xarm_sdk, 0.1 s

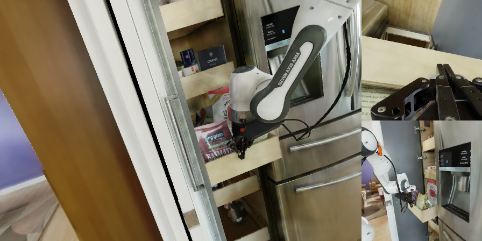R 526 85 14, 24 -3 -97, 30 95 5, 1. Camera 87 691 447, 74 -61 -29, -68 -68 -28
arm.set_servo_cartesian([525.7, 85.1, 14.3, 177.3, 13.9, 162.1])
arm.set_gripper_position(7)

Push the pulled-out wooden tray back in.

arm.set_servo_cartesian([540.2, 70.2, 7.4, 178.5, 12.7, 163.0])
arm.set_gripper_position(4)
